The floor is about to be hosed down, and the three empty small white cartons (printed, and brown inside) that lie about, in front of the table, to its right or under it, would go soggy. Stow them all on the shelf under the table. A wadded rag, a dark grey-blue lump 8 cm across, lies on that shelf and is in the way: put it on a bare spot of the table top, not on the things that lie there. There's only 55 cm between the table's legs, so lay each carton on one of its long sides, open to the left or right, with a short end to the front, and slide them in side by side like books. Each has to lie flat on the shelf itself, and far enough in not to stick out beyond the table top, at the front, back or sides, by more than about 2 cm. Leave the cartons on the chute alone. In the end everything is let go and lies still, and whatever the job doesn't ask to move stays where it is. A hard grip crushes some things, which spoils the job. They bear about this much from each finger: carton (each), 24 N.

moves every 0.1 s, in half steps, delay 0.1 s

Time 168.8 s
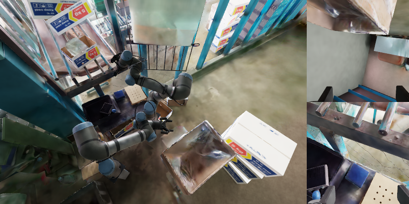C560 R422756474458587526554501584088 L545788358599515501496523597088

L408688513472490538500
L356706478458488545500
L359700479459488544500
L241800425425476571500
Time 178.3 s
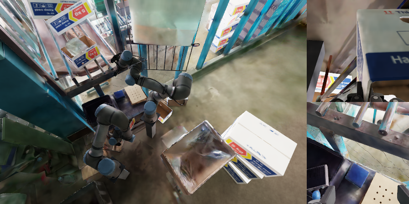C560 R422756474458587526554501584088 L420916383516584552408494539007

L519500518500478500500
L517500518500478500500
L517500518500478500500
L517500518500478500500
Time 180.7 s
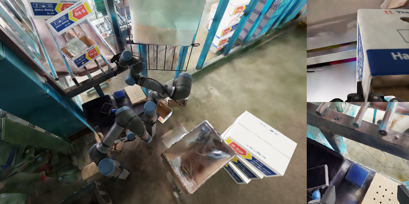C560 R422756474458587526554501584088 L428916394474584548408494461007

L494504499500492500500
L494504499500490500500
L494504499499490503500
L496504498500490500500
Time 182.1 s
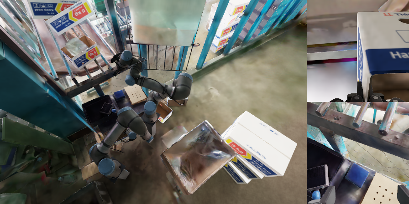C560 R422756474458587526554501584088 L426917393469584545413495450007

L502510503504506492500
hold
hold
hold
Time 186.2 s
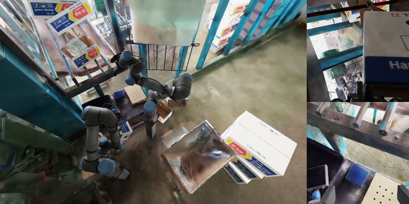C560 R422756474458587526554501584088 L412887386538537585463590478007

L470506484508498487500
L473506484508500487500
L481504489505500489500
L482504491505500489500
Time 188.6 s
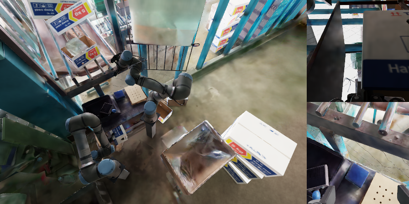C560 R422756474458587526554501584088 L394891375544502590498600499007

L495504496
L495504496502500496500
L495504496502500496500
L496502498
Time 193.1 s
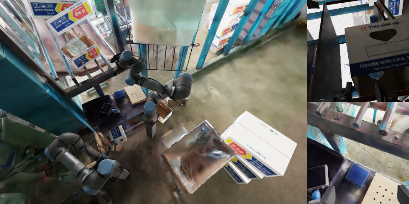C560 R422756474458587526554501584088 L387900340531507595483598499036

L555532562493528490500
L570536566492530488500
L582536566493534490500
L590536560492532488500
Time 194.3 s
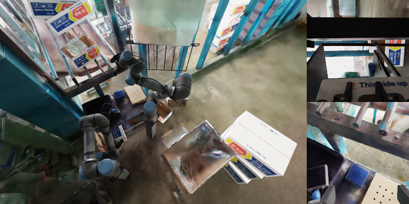C560 R422756474458587526554501584088 L417913361566509575494600493036

hold
hold
L492500517500496500500
L472504559501486502500
L447504612501476502500
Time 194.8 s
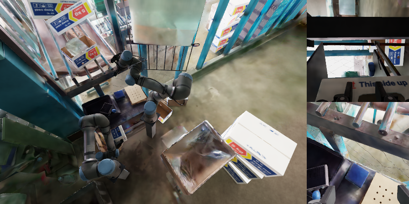C560 R422756474458587526554501584088 L416913363565509576495600493036

L432500644501468502500
L433494638502468499500
L453494599502476499500
L475496550502490499500
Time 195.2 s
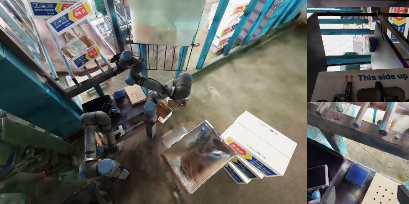C560 R422756474458587526554501584088 L405913385550509586496600492036

L494496516
L499498503
hold
hold
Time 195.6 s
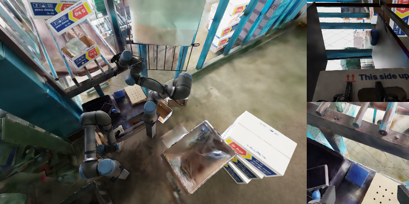C560 R422756474458587526554501584088 L403913389548509587496600492036

hold
L506498484500504500500
L523494444500516500500
L537492408500526500500
L536492409500524500500
L519496449500512500500
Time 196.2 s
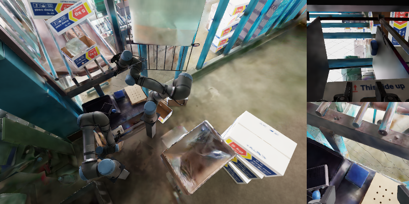C560 R422756474458587526554501584088 L407911379556508582495600493036

L506500484
hold
hold
hold
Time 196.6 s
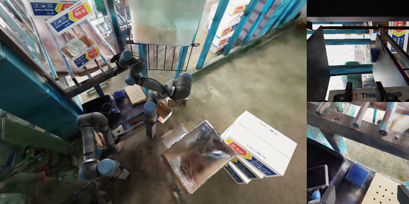C560 R422756474458587526554501584088 L409911375559508580495600493036

hold
R497470507504500507500
R490386521514504529500
R496260541530508559500
R533136550543516589500
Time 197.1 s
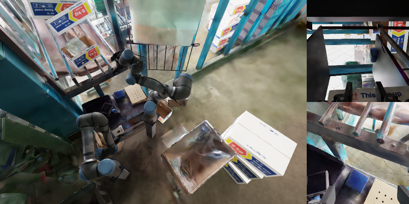C560 R420744476450581531554502584088 L409911375559508580495600493036

R539232534530512564500
R599182523534516576500
R687126508539522594500
R676164505535520585500
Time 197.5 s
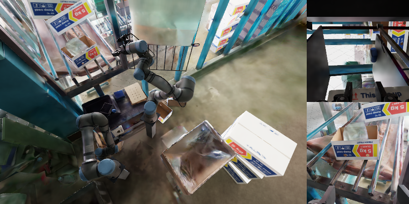C560 R431687482424540551559511580088 L409911375559508580495600493036

R749192484531524587500
R654336486516512549500
R802238463526522586500
R675370475512512547500
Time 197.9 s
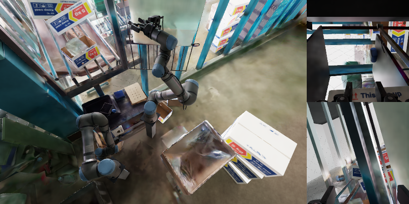C560 R470634480424490564560527576088 L409911375559508580495600493036

R816310451520520580500
R824362446515518577500
R790382452514516568500
R719440461508512548500
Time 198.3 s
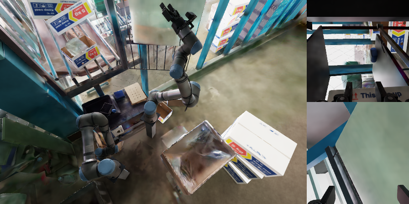C560 R523604472445451568551545573088 L409911375559508580495600493036

R641472474505506530500
R622476477505506526500
R532496493502502506500
hold
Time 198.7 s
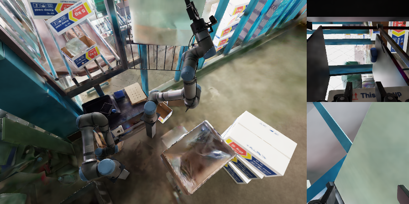C560 R548599467458440568545552573088 L409911375559508580495600493036

hold
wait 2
R514494500501500504500
R556480501504502514500
R618464508510506527500
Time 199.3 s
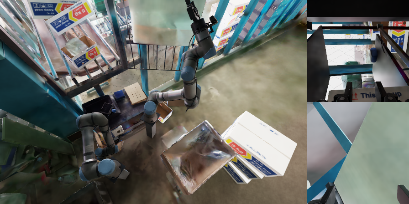C560 R550598467460439568545552573088 L409911375559508580495600493036

R677460521512510540500
R725474543510512551500
R758506571503512563500
R771550608495512568500
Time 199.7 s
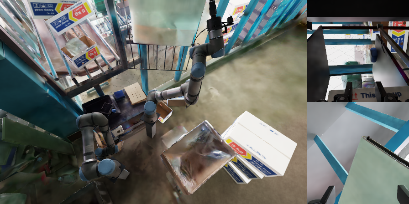C560 R584593471482427566535558574088 L409911375559508580495600493036

R760600646483508572500
R659578606485504546500
R632608623479500545500
R611644649472496548500
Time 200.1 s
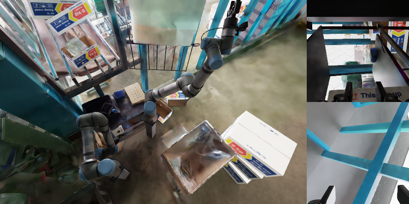C560 R623606491511431571514572568088 L409911375559508580495600493036

R595630636474494541500
R554636635472490538500
R529654644469486537500
R516704686459480547500
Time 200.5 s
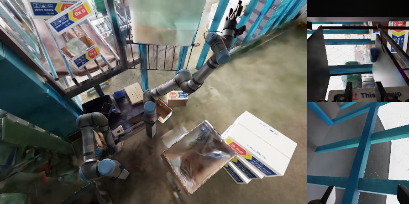C560 R640631516525450583490583554088 L409911375559508580495600493036

R480672655466478535500
R467630613474480527500
R470580570485486517500
R485536532493494507500
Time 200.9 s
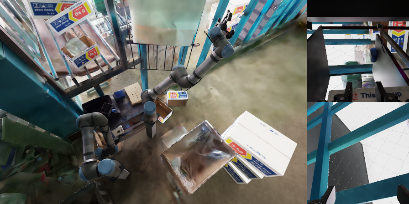C560 R639661542523473594465587534088 L409911375559508580495600493036

R497512509
hold
R496496501
hold
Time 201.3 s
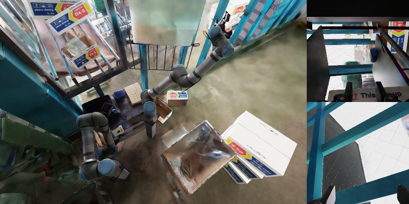C560 R638664545522475594463587532088 L409911375559508580495600493036

hold
R516532509498498511500
R564630532490492543500
R619778560482486589500
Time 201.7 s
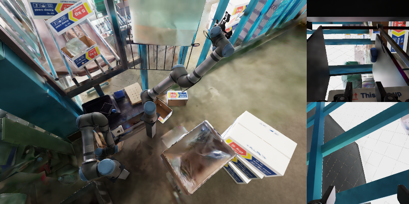C560 R640667546522477595459586530088 L409911375559508580495600493036

R595734550485488572500
R591816557481488599500
R547696534488492561500
R554876553479486620500
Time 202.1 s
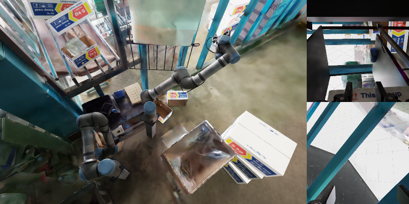C560 R657714555521499598420557518088 L409911375559508580495600493036

R518720527489492570500
R497898538476488631500
R483726518486494577500
R438890522475492639500
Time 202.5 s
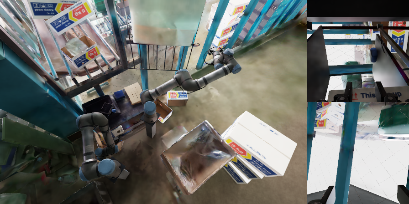C560 R660769561509519598400501509088 L409911375559508580495600493036

R451708509487496578500
R391850505474496638500
R349834492470500647500
R365792491472500631500
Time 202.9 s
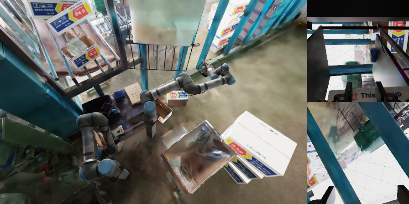C560 R647822563488531594423437511088 L409911375559508580495600493036

R360730485474502616500
R362694481474504609500
R375674482478504596500
R408612484483504569500
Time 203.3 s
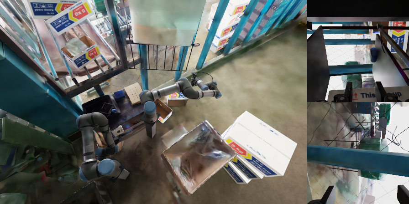C560 R620868560464528589491404527088 L409911375559508580495600493036

R443566490488502544500
R451556492490502535500
R487514499497500509500
R497504499
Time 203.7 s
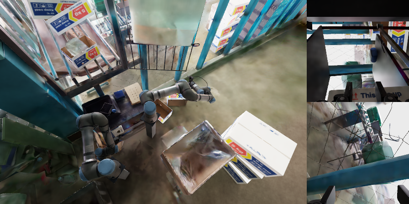C560 R610880558459524588517407533088 L409911375559508580495600493036

hold
R497504499
R497504499
hold
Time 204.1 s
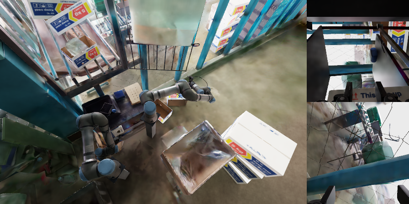C560 R610880558459524588517407533088 L409911375559508580495600493036

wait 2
R487512499497498502500
R457542497489494505500
R408586491476488511500
R355628481462480515500
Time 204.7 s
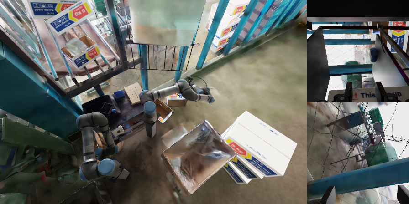C560 R605885558456527586518409538088 L409911375559508580495600493036

R309654461450474519500
R271664433443468519500
R241664398437464520500
R330598425458476513500
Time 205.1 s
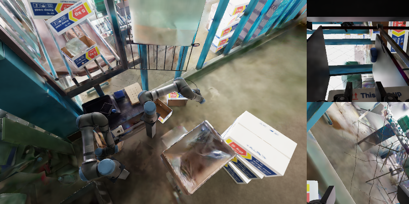C560 R570913549439545565519428567088 L409911375559508580495600493036

R322582402456472513500
R299576367450466512500
R318566381456468510500
R335542367458468509500
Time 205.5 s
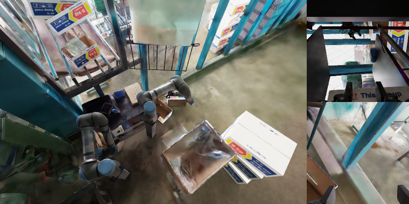C560 R533930529424554536509454588088 L409911375559508580495600493036

R332526345455466508500
R347520359459470508500
R375504367464470504500
R387490362466468503500
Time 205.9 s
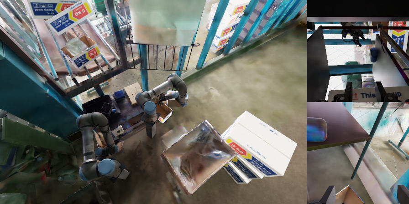C560 R506935504417556507493477597088 L409911375559508580495600493036

R363476322458462506500
R407474363469470504500
R446478416482482502500
R478490464493492500500
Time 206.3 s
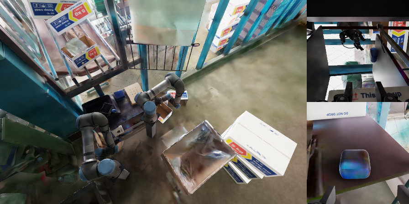C560 R487931480417552480475497597088 L409911375559508580495600493036

R494498492
R504500502
R504500502
R504500502
R504500502
R502500503
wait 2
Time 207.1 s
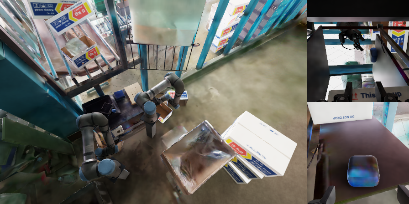C560 R484930475418551476472500596088 L409911375559508580495600493036

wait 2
R456530491
R371580465499502503500
R334600449
R387562460
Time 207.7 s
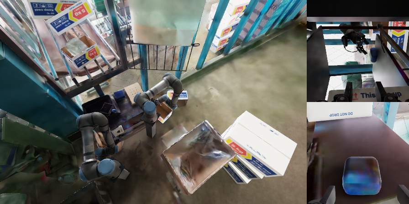C560 R472938472417551476472499596088 L409911375559508580495600493036

R463518484
R498498497
hold
hold
R501500497498500501478
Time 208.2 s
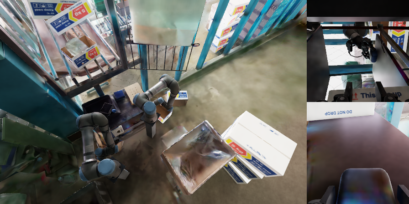C560 R463943469417551477472499596088 L409911375559508580495600493036

R499500498498500501478
R499500498498500501478
R500500500500500500494
hold
